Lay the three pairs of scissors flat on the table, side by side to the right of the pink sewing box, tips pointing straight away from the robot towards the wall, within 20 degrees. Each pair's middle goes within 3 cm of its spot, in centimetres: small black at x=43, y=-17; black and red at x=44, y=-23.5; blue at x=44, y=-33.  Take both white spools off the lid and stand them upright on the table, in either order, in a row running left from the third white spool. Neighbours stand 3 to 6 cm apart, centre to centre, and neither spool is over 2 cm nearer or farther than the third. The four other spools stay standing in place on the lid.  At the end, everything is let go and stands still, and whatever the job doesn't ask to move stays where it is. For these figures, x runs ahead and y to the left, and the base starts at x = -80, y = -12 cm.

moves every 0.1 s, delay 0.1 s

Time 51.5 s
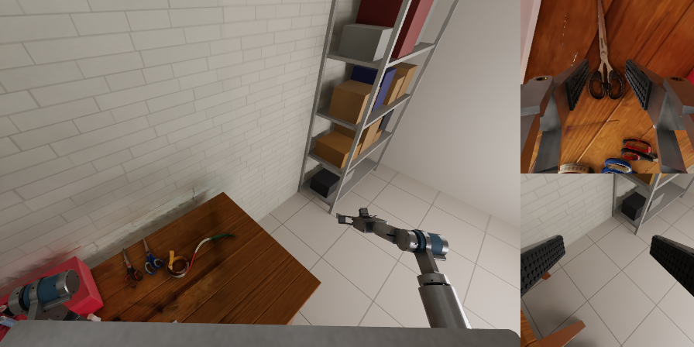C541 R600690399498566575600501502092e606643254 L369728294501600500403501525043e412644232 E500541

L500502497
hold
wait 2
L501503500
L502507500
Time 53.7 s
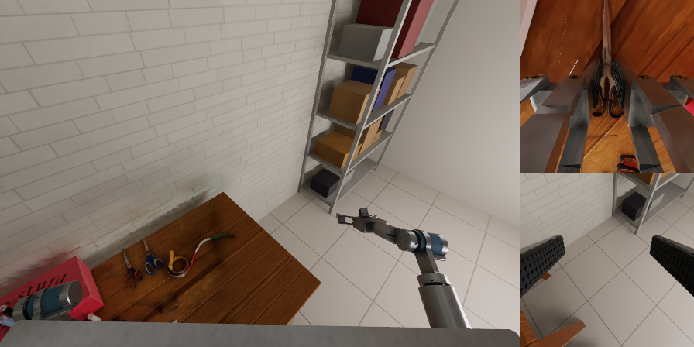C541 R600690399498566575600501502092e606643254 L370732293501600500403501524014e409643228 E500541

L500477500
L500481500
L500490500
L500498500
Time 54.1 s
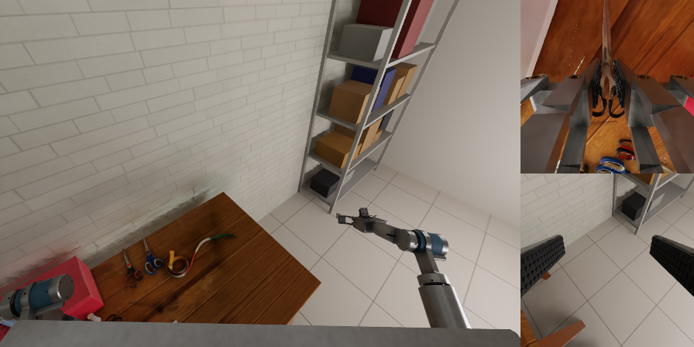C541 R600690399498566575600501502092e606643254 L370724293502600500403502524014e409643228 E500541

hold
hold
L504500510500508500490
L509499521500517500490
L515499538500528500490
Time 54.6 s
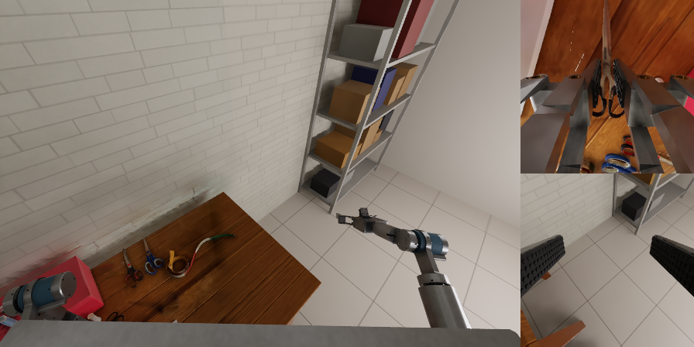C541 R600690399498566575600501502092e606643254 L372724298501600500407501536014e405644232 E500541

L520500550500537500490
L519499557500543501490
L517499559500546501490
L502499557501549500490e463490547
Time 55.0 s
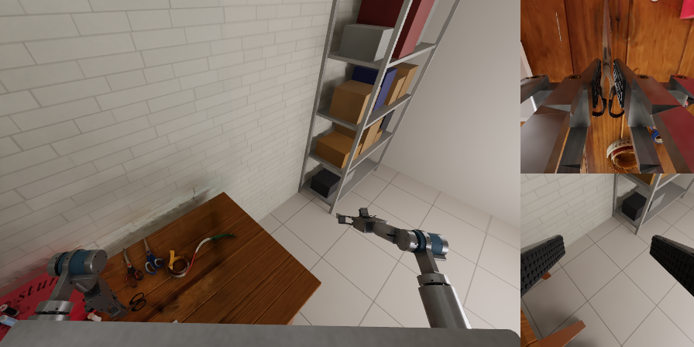C541 R600690399498566575600501502092e606643254 L381724321501600499448502586014e392642246 E500541

L487499553501551500490e459484546
L467498544500549500490
L452498536500549500490
L443500529501544501490
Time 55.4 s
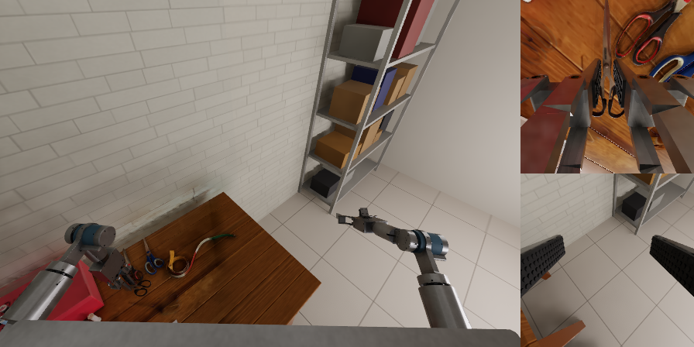C541 R600690399498566575600501502092e606643254 L370725340501600499527501596014e374634263 E500541

L440502523500541501490
L448512518500534500489
L458521516501527500489
L479520509500514500489
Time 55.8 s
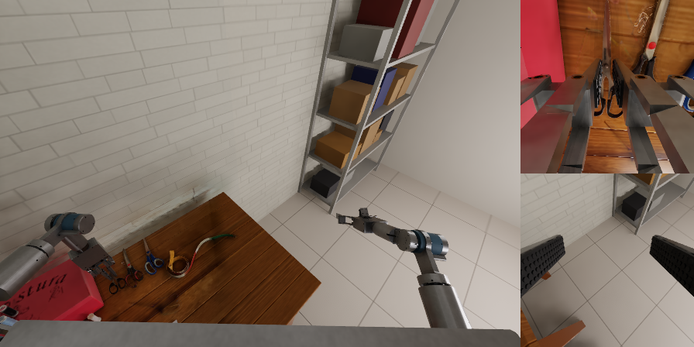C541 R600690399498566575600501502092e606643254 L347731348500600499574500567012e361623273 E500541

L494516504
L499511502
L501506501
L500503500
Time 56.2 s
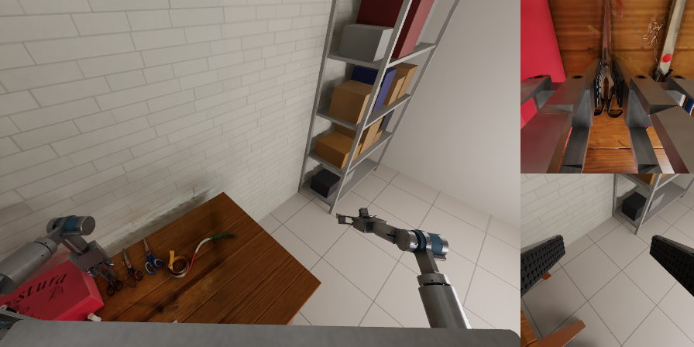C541 R600690399498566575600501502092e606643254 L346735349500600499575501566012e361621277 E500541

hold
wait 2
L500500500501500500514
L500499500501500500513
L500489499500500500511
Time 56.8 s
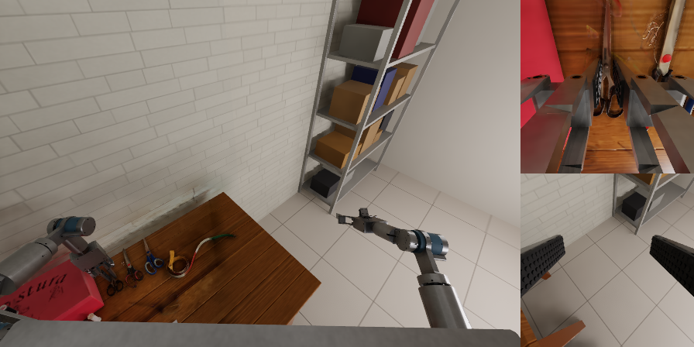C541 R600690399498566575600501502092e606643254 L346736349500600500575500566021e360621277 E500541

L500478500
L498461498
L496448495
L490443488500500500514
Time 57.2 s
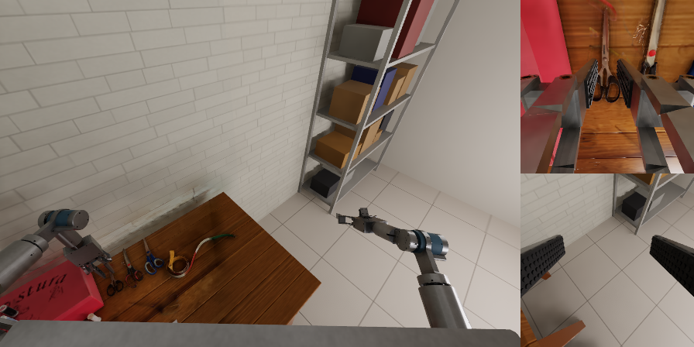C541 R600690399498566575600501502092e606643254 L346720349501600500575500566023e356619272 E500541

L486442480500500500514
L480448471500500501509
L475455464
L469466456
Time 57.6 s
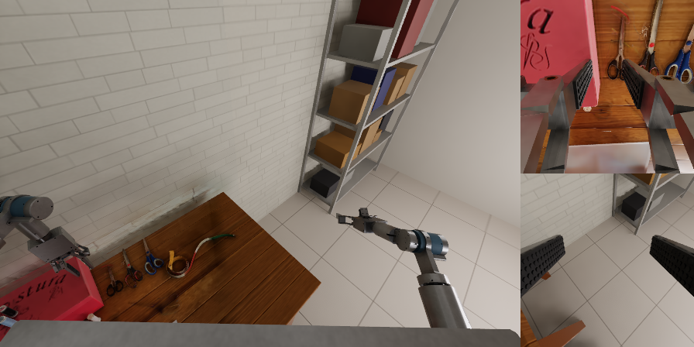C541 R600690399498566575600501502092e606643254 L337697338500600500575500566036e347615261 E500541

L466475451
L464485448
L463492447500499500500e499501458
L463496445e503503460
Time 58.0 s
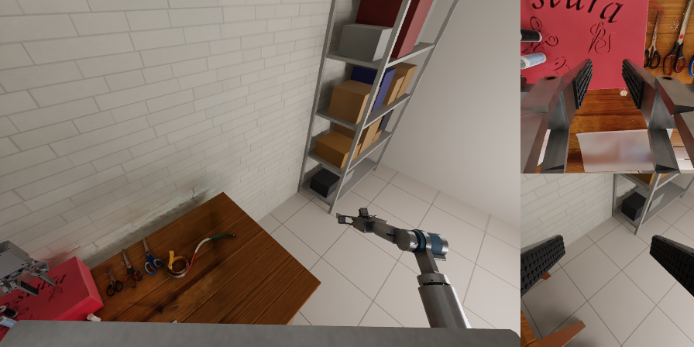C541 R600690399498566575600501502092e606643254 L320689317500600500575500566036e342612244 E500541

L463496446
L464498447
L465499448
L472501459
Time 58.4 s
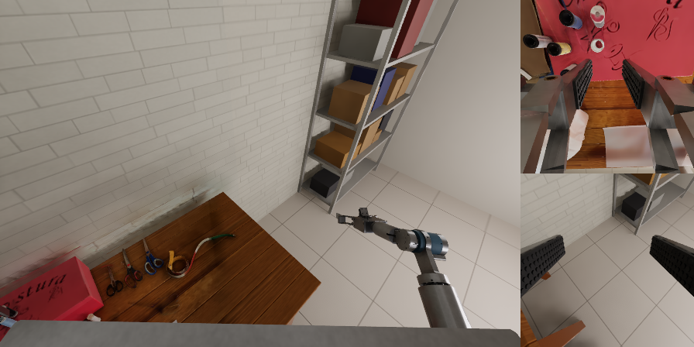C541 R600690399498566575600501502092e606643255 L304688294500600500575500566036e343612230 E500541

L478502470
L489506485
L497509497
L500505500
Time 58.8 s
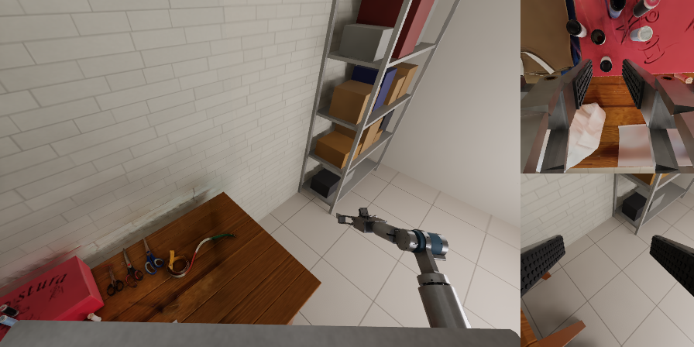C541 R599690399498566575600501502092e606643254 L299691287501600500574499567036e344612225 E500541

hold
hold
L499498500
L499498500
hold
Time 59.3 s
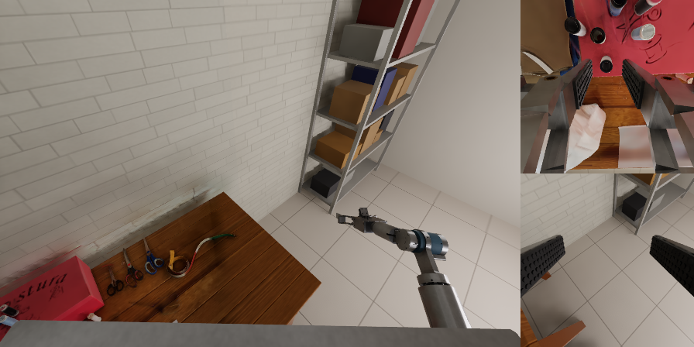C541 R600690399498566575600501502092e606643254 L299692286501600500574500567036e344612225 E500541

hold
L500503499500499500500
L501507497
L501513498
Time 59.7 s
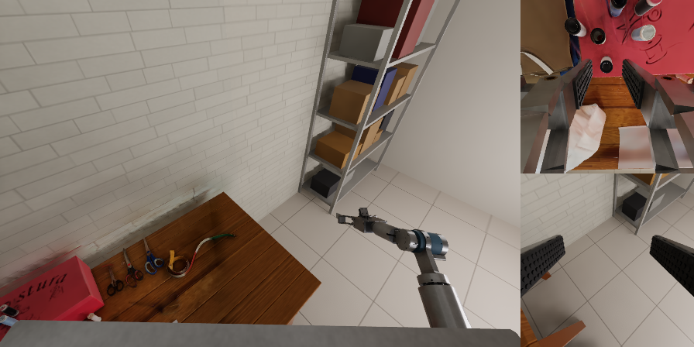C541 R600690399498566575600501502092e606643254 L299693286500600500574500567036e345613225 E500541

L500517500
L500514501500499500495
L500510500500499500495
L500507500500500500487
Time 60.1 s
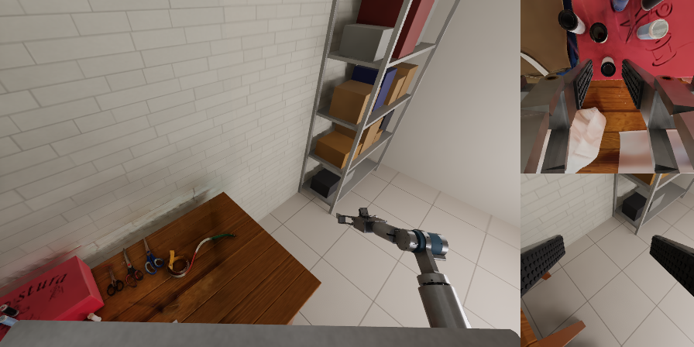C541 R600690399498566575600501502092e606643254 L299699286500600500573500568032e346614225 E500541

L500504500500500500490
L500502500500500500490
L500501500500500500495
L500500500500500500493
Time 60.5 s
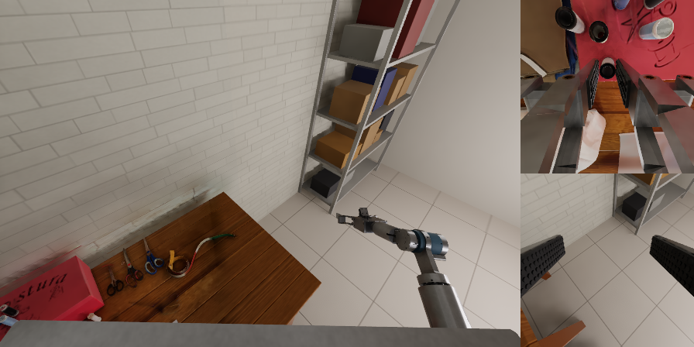C541 R600690399498566575600501502092e606643254 L299700285500600500573500568018e346614225 E500541

L500500500
L500496500
L500492501
L500486501
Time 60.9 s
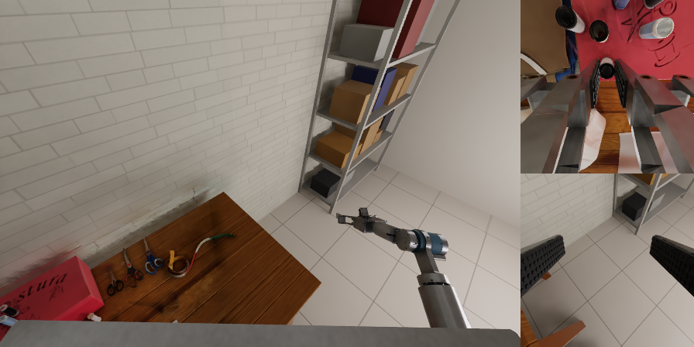C541 R600690399498566575600501502092e606643254 L299699285500600500573500568017e346614225 E500541

L500481500500500500507
L500488500
L500497500
hold
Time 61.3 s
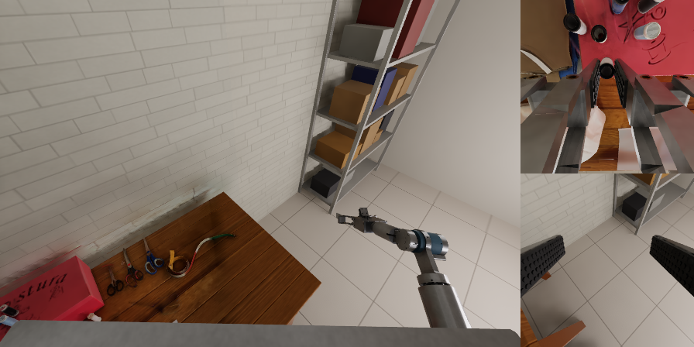C541 R600690399498566575600501502092e606643254 L299694286500600500573500568017e345613224 E500541

hold
L508493500
L516486500
L534504500
L551524500
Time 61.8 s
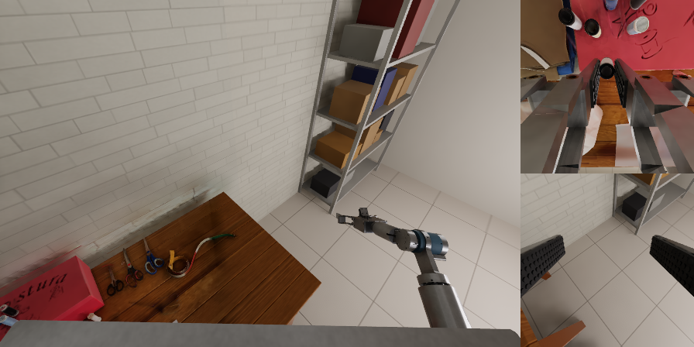C541 R600690399498566575600501502092e606643254 L307692286500600500573500568017e348616222 E500541

L554534506
L552537514
L547536525
L543536534500502500500
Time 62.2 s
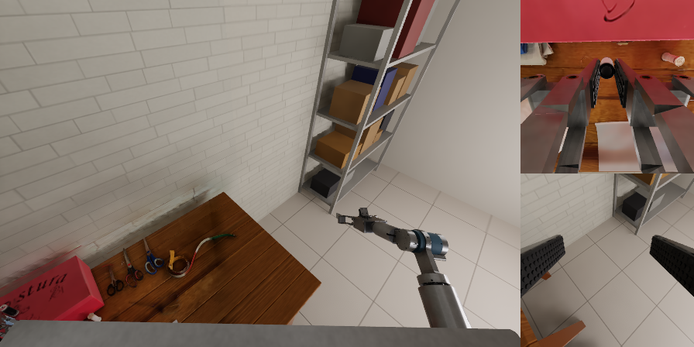C541 R599690399498566575600501502092e606643254 L330708291501600499573500568017e357624221 E500541

L535537534
L528539530e517519524
L515530518e515514516
L505521507
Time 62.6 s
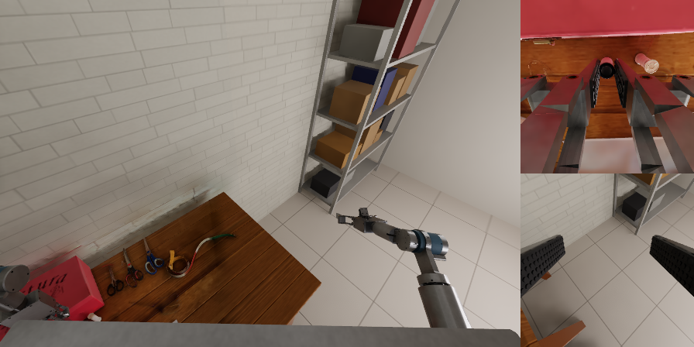C541 R600690399498566575600501502092e606643254 L343723303501600499574500567017e363630228 E500541

L501513502
L501507501
L500503500
hold
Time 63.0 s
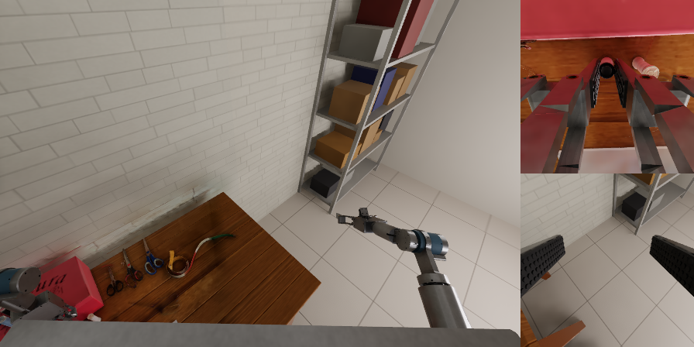C541 R600690399498566575600501502092e606643254 L342727303500600499574500567017e364632230 E500541

hold
hold
L500500501500500500516
L500500501500500500516
L500489500500500500510
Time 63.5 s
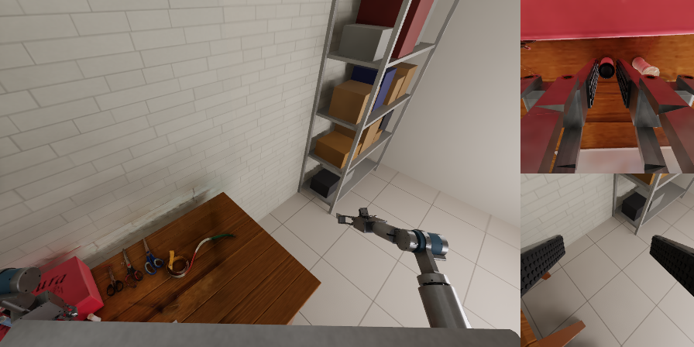C541 R600690399498566575600501502092e606643254 L342727303500600499574500567029e364631229 E500541

L500478500
L486469490500498500500
L472462481500496500500
L461464475500494500506
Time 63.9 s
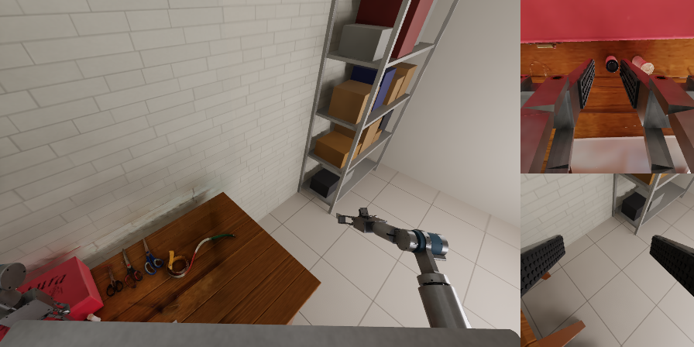C541 R600690399498566575600501502092e606643254 L336714300500600500572500569030e361629227 E500541

L456468471500493500506
L451469474500489500505
L449470479500486500500
L447470487500482500500
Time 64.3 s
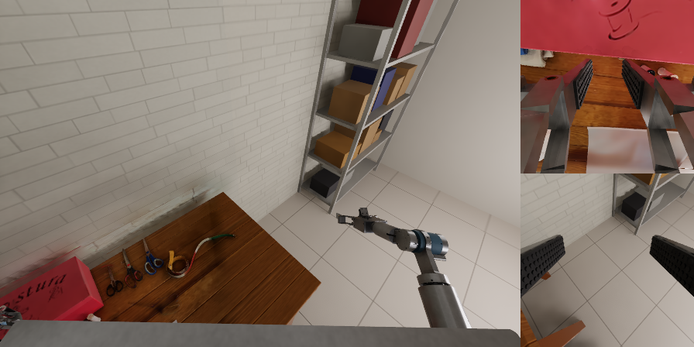C541 R600690399498566575600501502092e606643254 L315701289501600500560500580036e354622225 E500541

L446470493500478500500
L445471499500475500500
L444473503500473500500
L456487504501479500500
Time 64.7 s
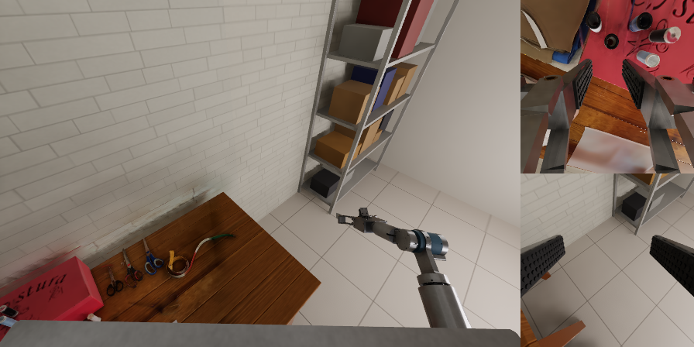C541 R600690399498566575600501502092e606643254 L291689287501600499526501597036e345615233 E500541

L468502503501486500500
L485509502500493500500
L497510501e503504506
L500506501e504505504
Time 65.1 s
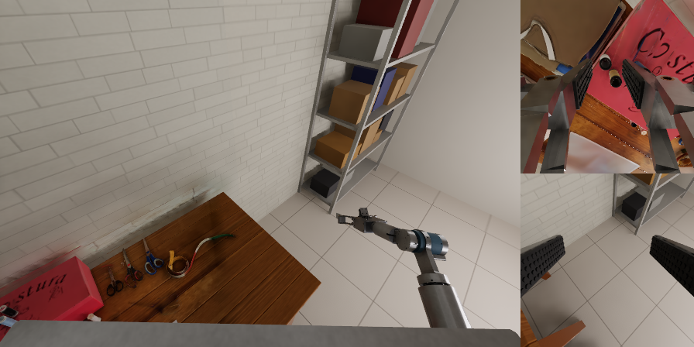C541 R600690399498566575600501502092e606643254 L283691288501600500514500599036e341611239 E500541

L501501501
hold
hold
L499505499500498500500
L499509497500496501500
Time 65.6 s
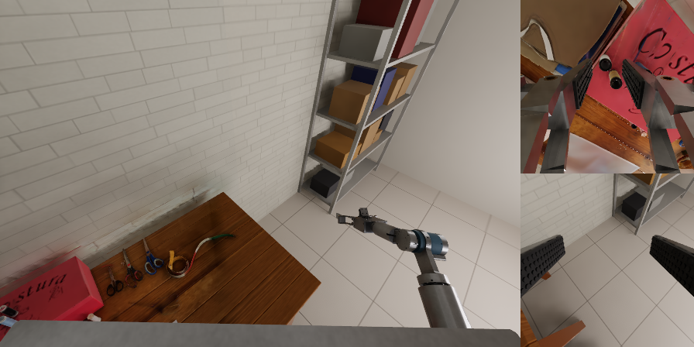C541 R600690399498566575600501502092e606643254 L283692288501600500513500599036e342612240 E500541

L500513498500497501500
L500517500
L500514500500500499495
L500510500500500500495
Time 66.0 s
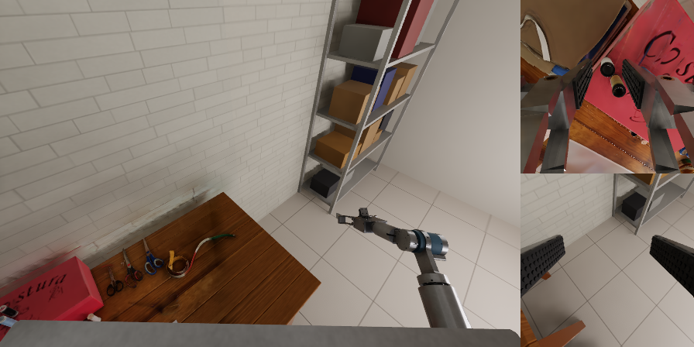C541 R600690399498566575600501502092e606643254 L283698287500600500510500600035e344614240 E500541

L500506501500500500487
L501504500500500500490
L500502500500500500490
L500501501500500500495
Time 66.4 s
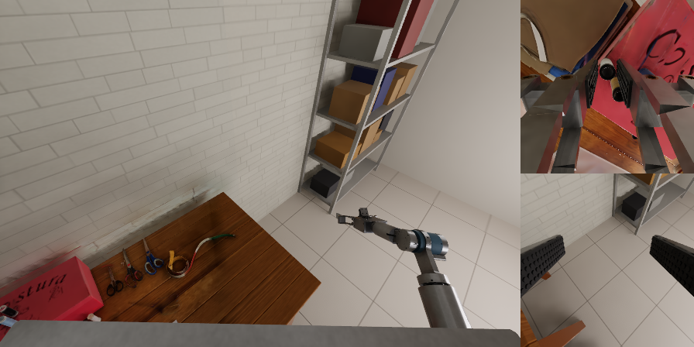C541 R600690399498566575600501502092e606643254 L283700287500600500510500600020e344614240 E500541

L500500501500500500493
hold
L500496500
L500492500
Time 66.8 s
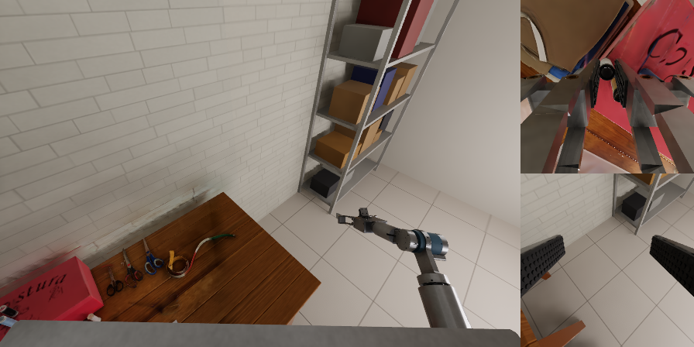C541 R600690399498566575600501502092e606643254 L283700287500600500510500599017e344614240 E500541

L500483500500500500507
L500475500
L500471500
L500469500
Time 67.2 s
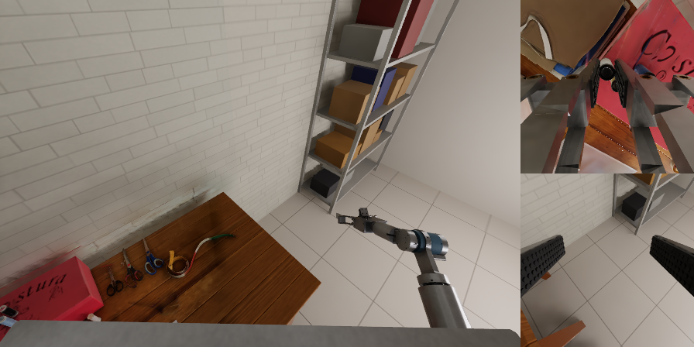C541 R600690399498566575600501502092e606643254 L283691287500600500510500599017e342612240 E500541

L500475501
L500482500
L500490500
L500497500
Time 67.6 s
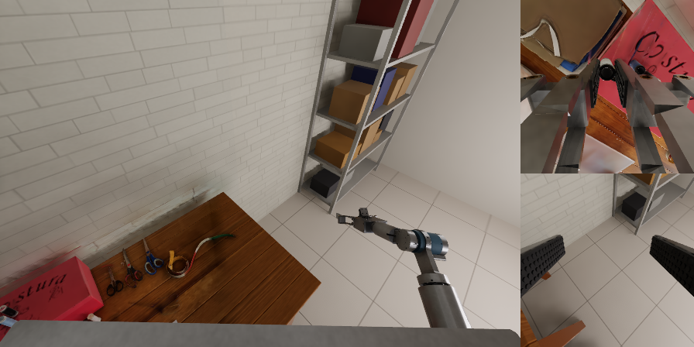C541 R600690399498566575600501502092e606643254 L283682288500600500510500599017e341610240 E500541

hold
hold
L514498503500506500500
L528496505500511500500
L545499507500518499500
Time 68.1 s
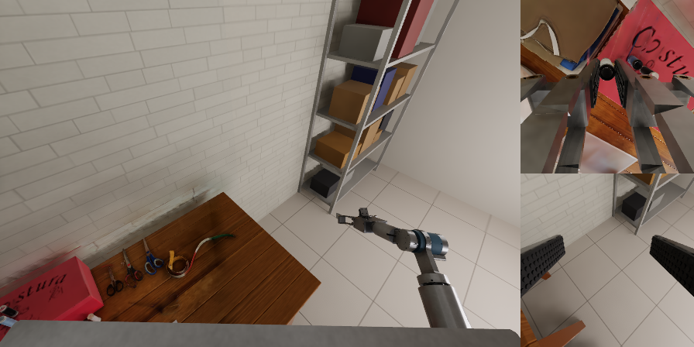C541 R600690399498566575600501502092e606643254 L288681289500600500518500598017e343613238 E500541

L558501510500524499500
L562510510500525500500
L562518510500525500500
L556532508499522499500
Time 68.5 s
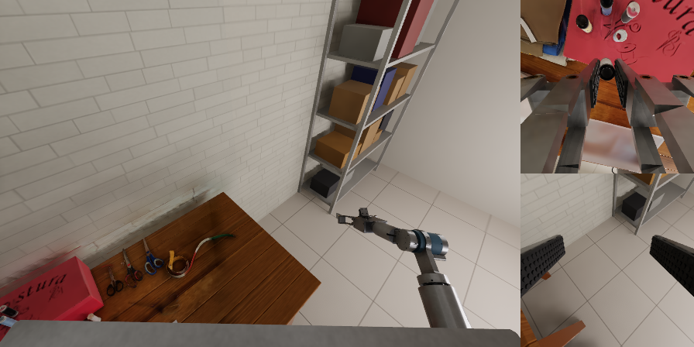C541 R600690399498566575600501502092e606643254 L315684293500600500554500584017e351621231 E500541

L549544507499520500500
L536553505500515500500e525518488
L526560503500510500500e524517492
L516559502500505500500
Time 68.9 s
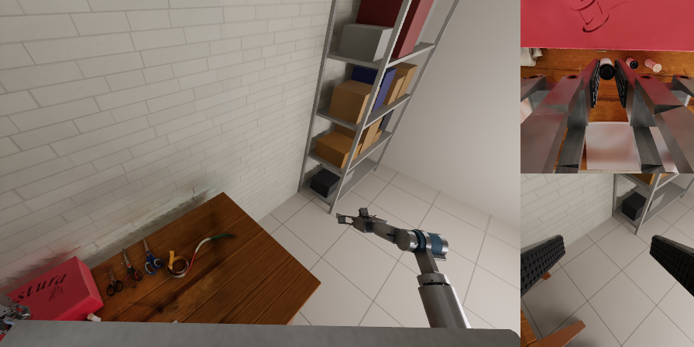C541 R600690399498566575600501502092e606643254 L331707296500600500572500569017e360627226 E500541

L509557500500503500500
L504540500
L502524499
L500513500
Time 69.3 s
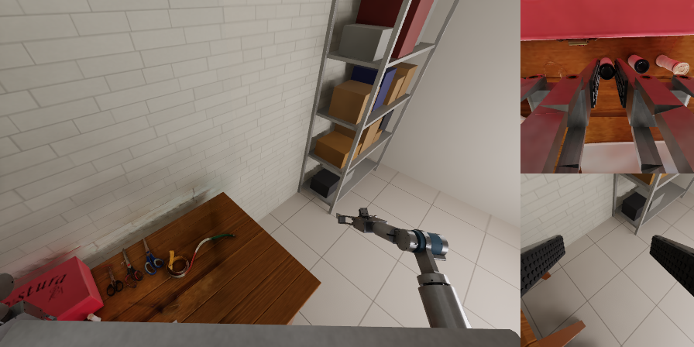C541 R600690399498566575600501502092e606643254 L333725295500600500574500568017e365630225 E500541

L500507500
L500503500
L500501500
hold
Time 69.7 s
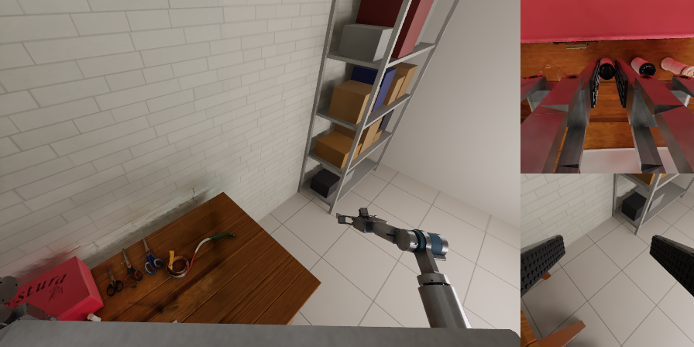C541 R600690399498566575600501502092e606643254 L333726295500600500574500568017e365631225 E500541

hold
L500500500500500500515
L500500501500500500515
L500491500500500500511
